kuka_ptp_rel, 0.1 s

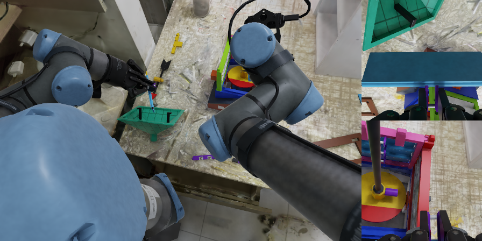R joints -43 -97 -121 -37 58 39, 548 -68 293, 53 -21 -82, -1 -97 24, 13. L joints -48 -85 -132 -65 56 -71, 434 269 264, 24 -53 -81, 90 43 -1, 13. Camera 91 7 885, 36 21 -91, 23 -96 -13

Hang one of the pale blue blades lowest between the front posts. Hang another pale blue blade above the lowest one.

R: PTP_REL {A1 0.65, A2 -0.33, A3 -0.78, A4 1.30, A5 -0.45, A6 1.90}
R: GRIP(0.0)
L: PTP_REL {A1 0.11, A2 -0.01, A3 -0.33, A4 -0.18, A5 -1.12, A6 0.12}
L: GRIP(0.0)
